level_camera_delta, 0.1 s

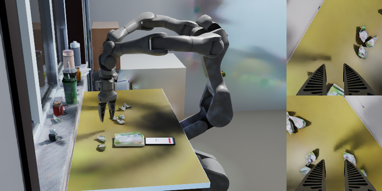R -225 731 1996, -4 100 -5, -86 -1 51, 59. L -204 732 1638, -5 100 5, 78 0 62, 54. Camera 811, 0 34 94, 100 0 0

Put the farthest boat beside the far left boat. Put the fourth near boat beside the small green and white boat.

R523502491500511499502 L507501534500494500501
